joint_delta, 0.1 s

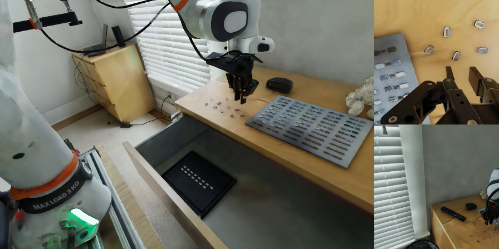R joints 6 25 -8 -119 5 143 3, 585 -20 45, -1 0 -100, 15 99 0, 27. Camera 121 -403 407, 40 69 -60, 79 -60 -16

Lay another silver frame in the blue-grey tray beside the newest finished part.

R527481501466495521546501
